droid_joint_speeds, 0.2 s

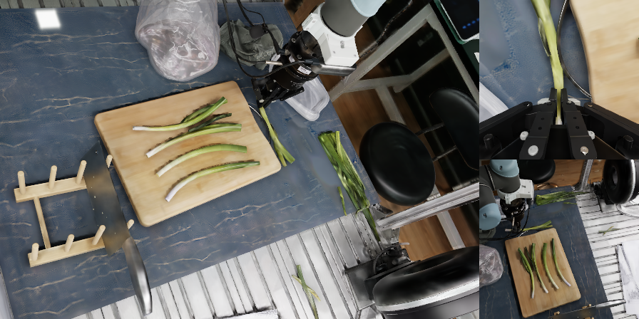R joints 10 -83 112 -118 -89 23, 464 189 17, 0 0 -100, -20 -98 0, 7. Camera 788 -391 762, -23 51 -83, 39 83 40

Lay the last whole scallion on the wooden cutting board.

[0.00, -0.02, -0.01, 0.02, 0.00, 0.00, 1.00]
